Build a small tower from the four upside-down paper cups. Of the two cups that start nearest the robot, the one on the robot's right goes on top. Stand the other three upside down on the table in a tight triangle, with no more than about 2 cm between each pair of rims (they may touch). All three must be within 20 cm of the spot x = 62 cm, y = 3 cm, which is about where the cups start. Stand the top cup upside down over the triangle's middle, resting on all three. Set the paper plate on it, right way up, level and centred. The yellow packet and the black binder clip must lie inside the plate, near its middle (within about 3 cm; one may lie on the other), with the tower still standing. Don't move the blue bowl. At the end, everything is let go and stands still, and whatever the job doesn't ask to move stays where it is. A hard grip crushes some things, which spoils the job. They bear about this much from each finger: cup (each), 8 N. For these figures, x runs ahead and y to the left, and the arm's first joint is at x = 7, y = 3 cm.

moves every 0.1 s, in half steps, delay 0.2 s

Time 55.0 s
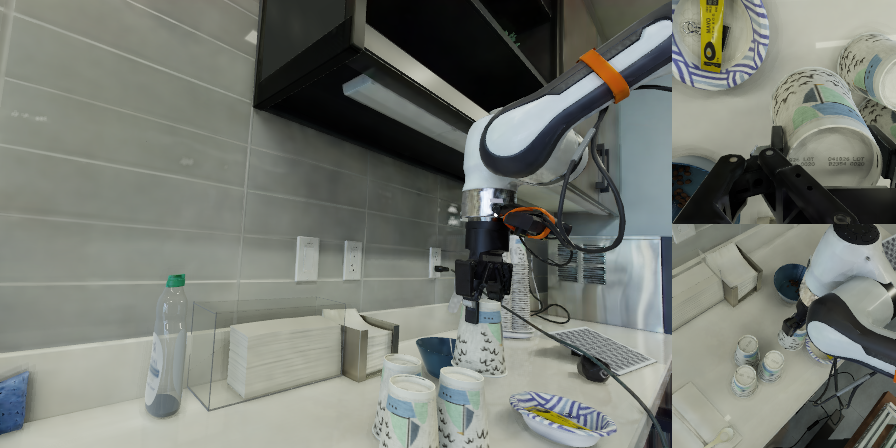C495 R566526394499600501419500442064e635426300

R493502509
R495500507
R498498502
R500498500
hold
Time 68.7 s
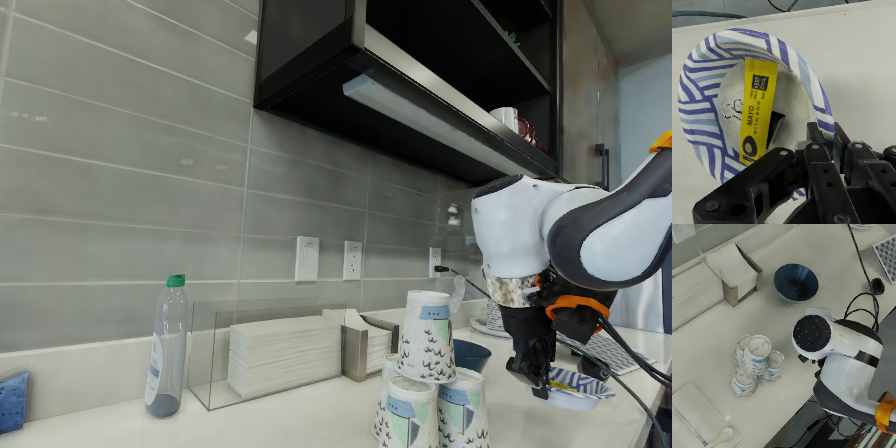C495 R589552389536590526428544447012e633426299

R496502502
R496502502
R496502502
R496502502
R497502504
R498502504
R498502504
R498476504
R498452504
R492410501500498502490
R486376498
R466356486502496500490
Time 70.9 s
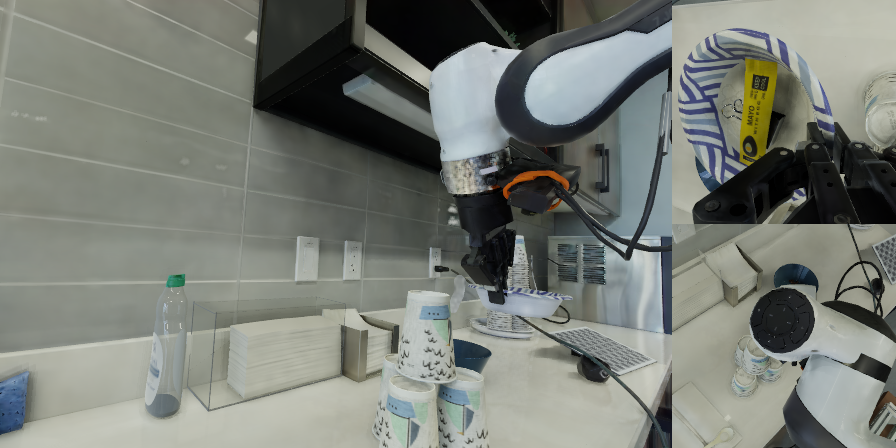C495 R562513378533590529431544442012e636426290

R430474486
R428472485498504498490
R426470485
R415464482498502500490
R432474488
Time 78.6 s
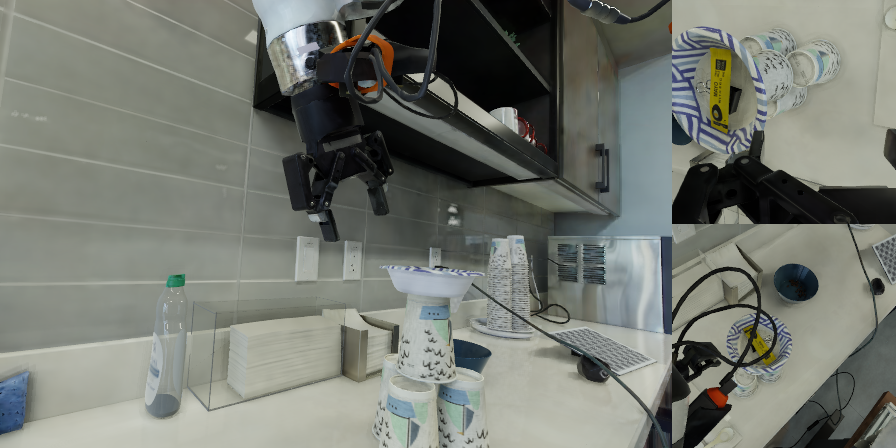C495 R509494352534590529432544441088e601436307

hold
hold
hold
hold
hold
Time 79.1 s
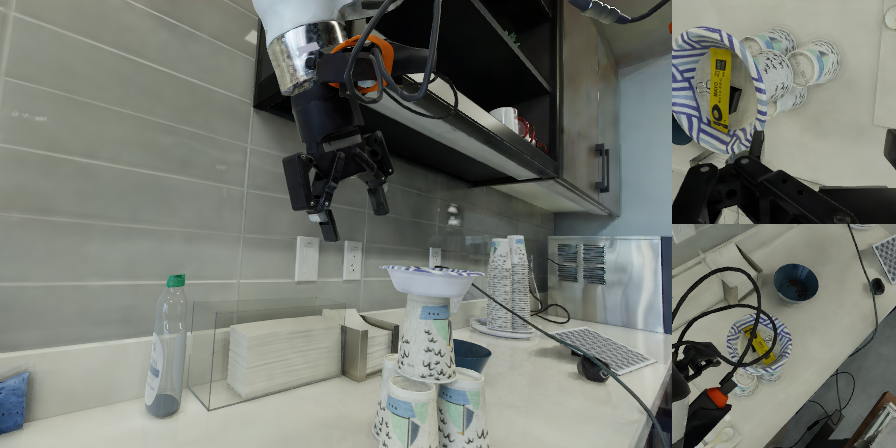C495 R509494352534590529432544441088e601436307

done
